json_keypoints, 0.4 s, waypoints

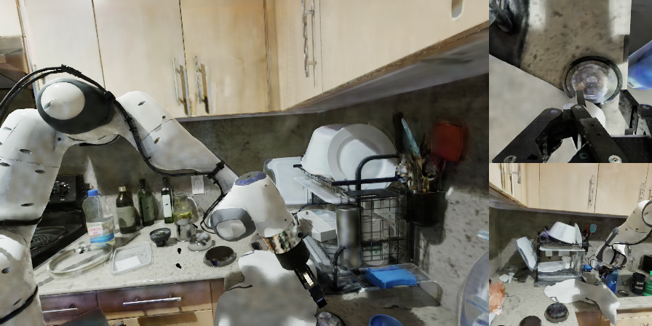R 543 -378 90, 35 -25 -90, -58 -81 0, 40. Camera 69 -657 499, 68 72 -13, 72 -69 -7
{"arm": {"points": [500.6, -348.7, 198.5, 560.2, -353.9, 90.3, 525.4, -402.7, 90.0]}}

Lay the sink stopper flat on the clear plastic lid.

{"arm": {"points": [523.0, -366.5, 138.3, 582.1, -370.2, 29.7, 548.1, -419.5, 29.4]}}
